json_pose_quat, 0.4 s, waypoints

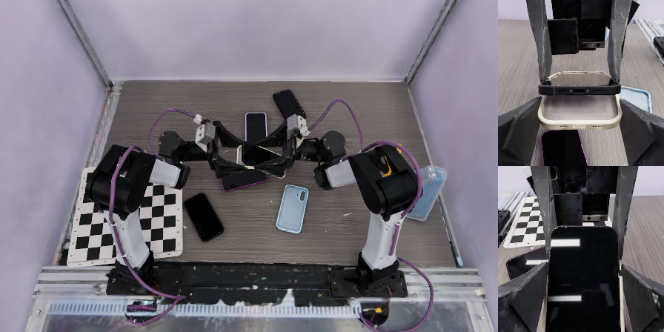R 311 -13 173, 1 99 12, 100 -1 -4, 75. L 312 33 168, -1 -100 10, -100 1 3, 75. Camera -175 -8 956, 50 3 -87, 1 -100 -2
{"right": {"position": [0.311, -0.013, 0.173], "rotation": [0.537, -0.481, -0.456, -0.521], "gripper": 0.075}, "left": {"position": [0.312, 0.033, 0.168], "rotation": [0.533, 0.481, -0.470, 0.514], "gripper": 0.075}}

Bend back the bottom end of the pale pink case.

{"right": {"position": [0.312, -0.013, 0.174], "rotation": [0.536, -0.480, -0.456, -0.523], "gripper": 0.035}, "left": {"position": [0.313, 0.033, 0.163], "rotation": [0.531, 0.483, -0.470, 0.514], "gripper": 0.089}}
